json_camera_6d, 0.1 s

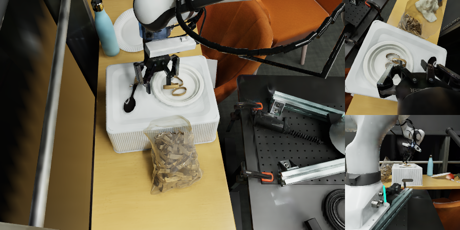R -44 -84 817, 3 83 55, -89 27 -36, 68. Camera 879, -1 -46 -89
{"arm": {"position": [-0.044, -0.084, 0.817], "rotation": [0.451, 0.484, -0.750, -0.892, 0.270, -0.362], "gripper": 0.068}}

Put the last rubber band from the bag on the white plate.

{"arm": {"position": [-0.045, -0.075, 0.824], "rotation": [0.610, 0.523, -0.596, -0.792, 0.379, -0.478], "gripper": 0.068}}
